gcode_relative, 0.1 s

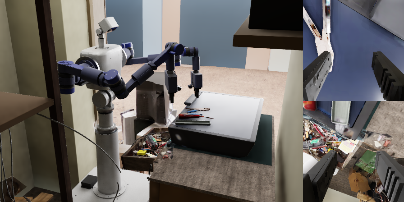R 537 -225 271, 4 2 -100, 43 -90 0, 36. L 604 133 188, 9 -7 -99, -41 90 -10, 38. Camera 953 -1676 813, -32 88 -34, 94 34 0

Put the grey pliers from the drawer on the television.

T1 G91 G1 X0.0 Y0.0 Z0.0 A0.0 B0.0 C0.0 S35.4
T2 G91 G1 X-8.9 Y8.7 Z8.2
